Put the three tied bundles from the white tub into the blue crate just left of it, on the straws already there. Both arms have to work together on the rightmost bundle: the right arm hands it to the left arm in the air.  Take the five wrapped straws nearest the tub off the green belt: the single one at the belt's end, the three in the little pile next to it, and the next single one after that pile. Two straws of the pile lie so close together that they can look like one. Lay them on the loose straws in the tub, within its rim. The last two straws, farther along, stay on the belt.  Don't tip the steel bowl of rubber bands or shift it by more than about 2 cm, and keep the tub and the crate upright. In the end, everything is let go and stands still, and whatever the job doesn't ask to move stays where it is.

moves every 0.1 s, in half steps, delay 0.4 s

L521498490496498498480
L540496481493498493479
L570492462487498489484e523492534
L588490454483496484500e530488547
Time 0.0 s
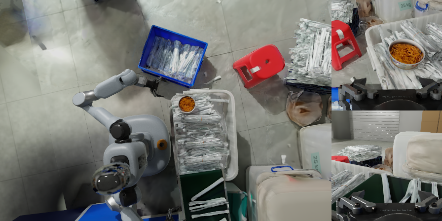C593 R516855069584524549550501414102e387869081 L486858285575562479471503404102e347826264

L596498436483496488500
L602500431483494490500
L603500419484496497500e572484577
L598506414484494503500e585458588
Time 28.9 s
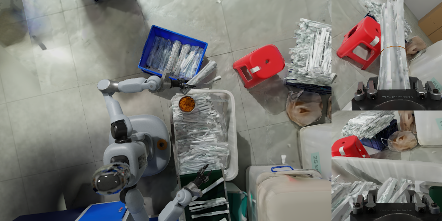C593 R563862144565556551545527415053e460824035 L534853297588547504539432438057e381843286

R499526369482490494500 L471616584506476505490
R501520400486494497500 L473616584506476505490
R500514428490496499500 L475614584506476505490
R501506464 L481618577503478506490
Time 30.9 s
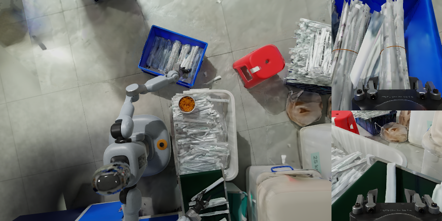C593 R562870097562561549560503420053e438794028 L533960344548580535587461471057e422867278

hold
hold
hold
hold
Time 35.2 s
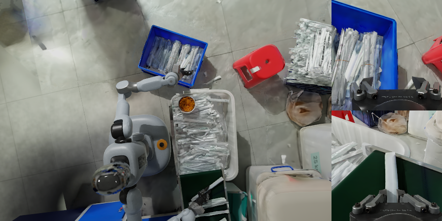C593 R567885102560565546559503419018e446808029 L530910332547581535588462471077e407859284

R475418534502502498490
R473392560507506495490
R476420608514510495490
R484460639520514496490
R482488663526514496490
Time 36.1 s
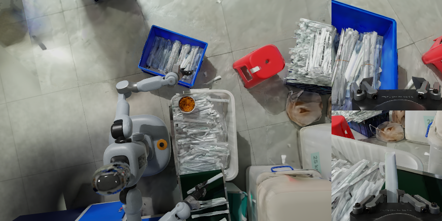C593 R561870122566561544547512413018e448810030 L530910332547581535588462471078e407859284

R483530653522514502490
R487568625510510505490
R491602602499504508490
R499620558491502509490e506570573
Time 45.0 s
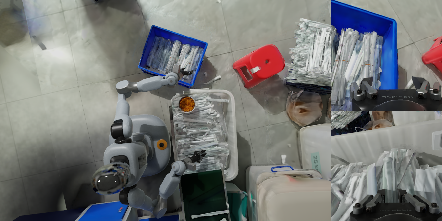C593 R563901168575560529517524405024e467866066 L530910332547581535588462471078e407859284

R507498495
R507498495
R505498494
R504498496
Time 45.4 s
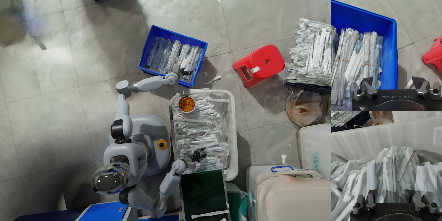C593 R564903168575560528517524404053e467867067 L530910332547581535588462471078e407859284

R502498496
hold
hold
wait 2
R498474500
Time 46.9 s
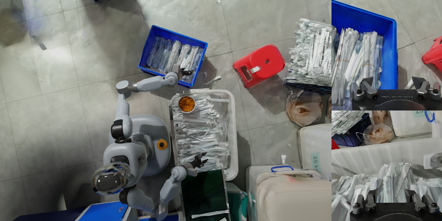C593 R563881160574561528517524404050e470860061 L530910332547581535588462471078e407859284

R529476352
R523482351494502499500
R519490349490502499500
R515494351490502499500
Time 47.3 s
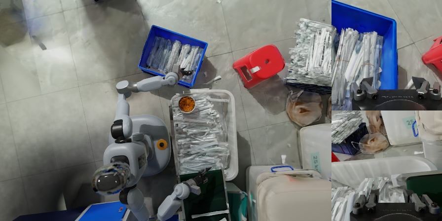C593 R569870135576558531520525405046e460839041 L530910332547581535588462471078e407859284

R505508350486500503500
R501512348484500505500
R497518347481502506500
R495520347482502504500
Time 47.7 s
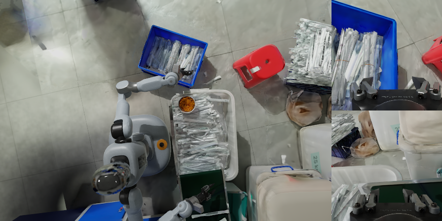C593 R573866107577557530520522405046e447813030 L530910332547581535588462471078e407859284

R494520361484500505500e493422513
R491522369486502505500e499440514
R494516403488502505500
R494514431492502503500
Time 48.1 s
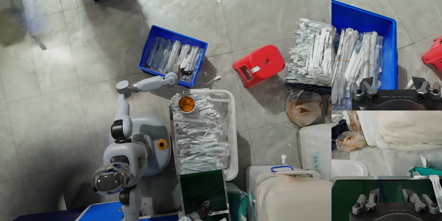C593 R574867078575561524521512403046e440790029 L530910332547581535588462471078e407859284

R497506470
R497506488
hold
hold
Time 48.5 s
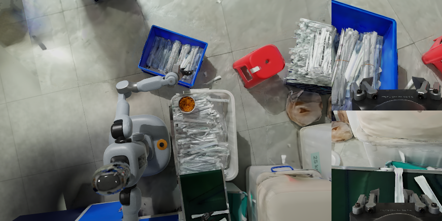C593 R573870056574565518520504402046e439780031 L530910332547581535588462471078e407859284

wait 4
R508518501
R516538499
R526560500500502502500
R532568499
R528554500
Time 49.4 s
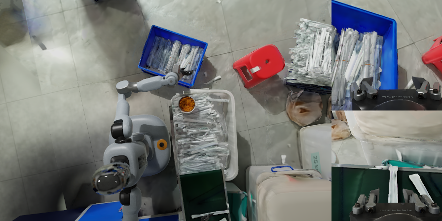C593 R573871053574565517520503402046e439781031 L530910332547581535588462471078e407859284

R520538498502502502500
R512516499502502500460
R506504503502502500460
R500504500500502502466
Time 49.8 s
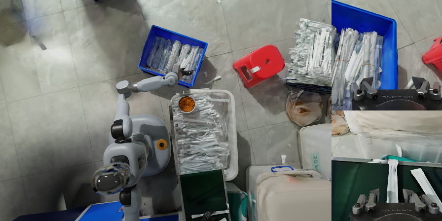C593 R578883053573566516520502402046e442795029 L530910332547581535588462471078e407859284

R500502500500500500485
R500504500500500500485
R498504500500500500485
hold
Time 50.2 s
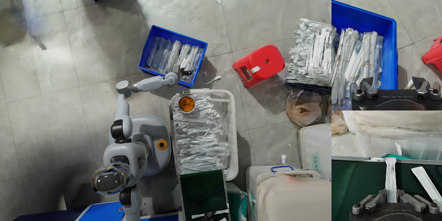C593 R580886053573566516519503402017e443802028 L530910332547581535588462471078e407859284

hold
hold
hold
hold
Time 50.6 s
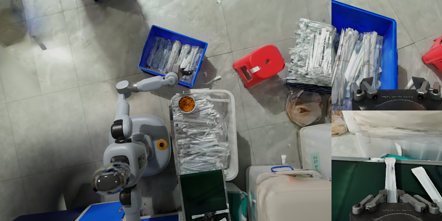C593 R580886053573566516519503402017e443802028 L530910332547581535588462471078e407859284

hold
R498476502
R497450506
R499414536502500498490
R498390566504500496490
R492418610508498495490
R488456637511498493490
R478486657515496493490e508530497
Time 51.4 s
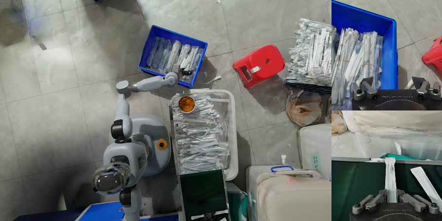C593 R578881053572568516518503402017e443798028 L530910332547581535588462471078e407859284

R480488661517496493490e512562497
R476494657514498495490
R476492661516498495490
R480486663519498494490
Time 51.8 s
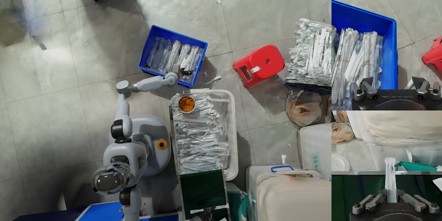C593 R576870073574565518516508402017e442795029 L530910332547581535588462471078e407859284

R482480659519498492490
R480482659519498492490
R480484657517498493490
R480502655514498495490
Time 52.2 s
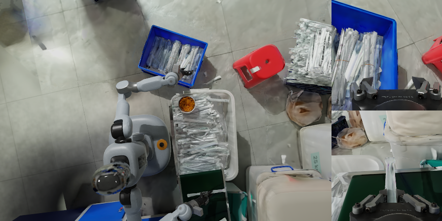C593 R570872102575563523516516403017e446815030 L530910332547581535588462471078e407859284

R481518649514498495490
R483562625508496501490e540576572
R489594599e527560563
R499614558495498506490
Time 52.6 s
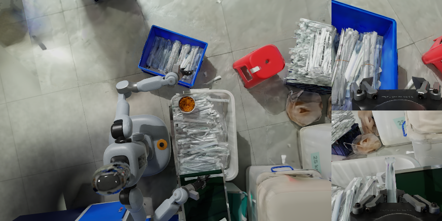C593 R566872131577558527515525404017e454842041 L530910332547581535588462471078e407859284

R499618536493498509490
R505588514493500505490
R503560510
R506524505500500500532
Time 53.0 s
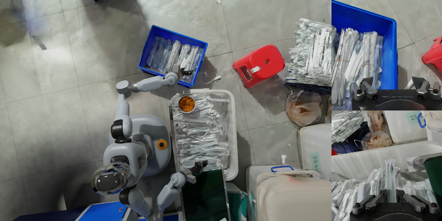C593 R563886154577557531517528405017e461858054 L530910332547581535588462471078e407859284

R504506500500500502532
R508492501502500500527
R510488501502502498510
R510490501
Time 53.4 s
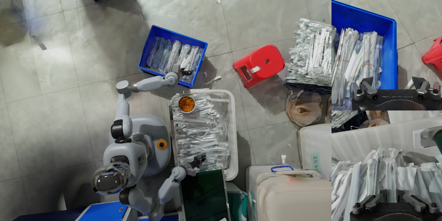C593 R563903157574561529517525405019e461863059 L530910332547581535588462471078e407859284

R508490501
R506492499
R504494500
R502496500
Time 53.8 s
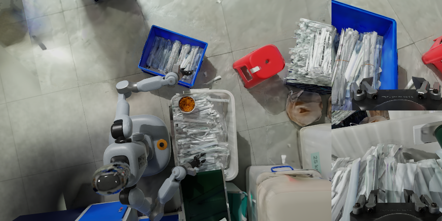C593 R562904157573562529517525405047e461863059 L530910332547581535588462471078e407859284

hold
hold
hold
R500476502
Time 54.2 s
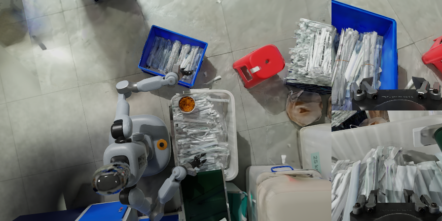C593 R563903157574561529516525405047e462863059 L530910332547581535588462471078e407859284

R498454504
R499412508
R497390510
R503376514
R501382514e556468503
R501408510e551458492
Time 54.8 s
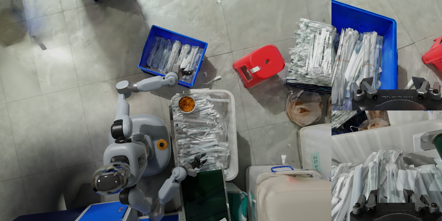C593 R563898157573562528516525404047e463863059 L530910332547581535588462471078e407859284

R504432504
R502470500
R502488502e509488493
R500500500e505490492
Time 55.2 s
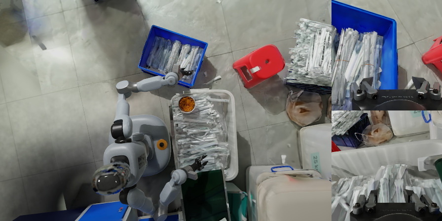C593 R562876160573562529516526405047e471860061 L530910332547581535588462471078e407859284

hold
hold
hold
hold
